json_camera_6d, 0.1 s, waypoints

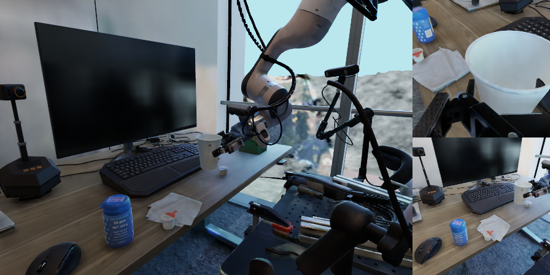R 10 47 792, -85 47 -25, -37 -20 91, 76. Camera 340, 0 -97 -23
{"arm": {"position": [0.010, 0.047, 0.792], "rotation": [-0.377, -0.860, -0.345, -0.374, -0.200, 0.906], "gripper": 0.076}}

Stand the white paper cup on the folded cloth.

{"arm": {"position": [-0.013, 0.056, 0.753], "rotation": [-0.361, -0.851, -0.382, -0.430, -0.211, 0.878], "gripper": 0.076}}
